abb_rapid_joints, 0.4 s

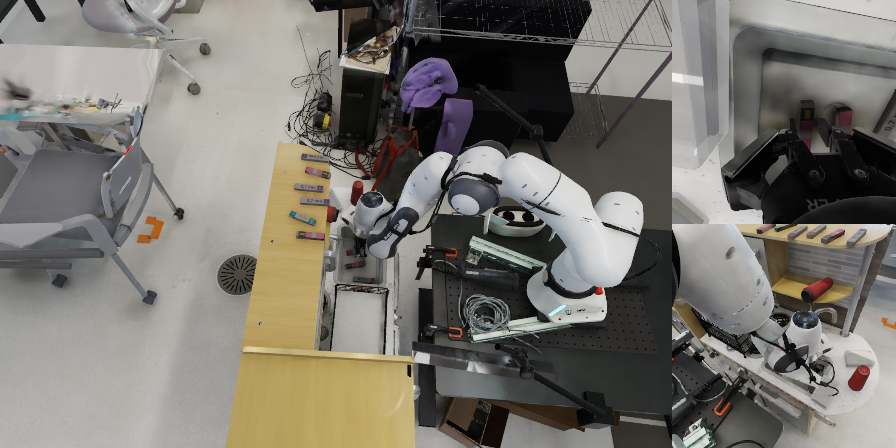R joints -24 72 3 -92 -4 168 -30, 588 -198 -49, 8 3 -100, -20 98 1, 36. Camera 572 594 1469, 6 -51 -86, -99 -12 0
MoveAbsJ [-23.5,71.8,3.5,-91.9,-3.7,167.8,-30.4], vmax, fine, tool0;
g_MoveTo 35.7;

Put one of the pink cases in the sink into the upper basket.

MoveAbsJ [-22.9,72.1,3.1,-91.6,-3.7,168.3,-30.0], vmax, fine, tool0;
g_MoveTo 35.3;
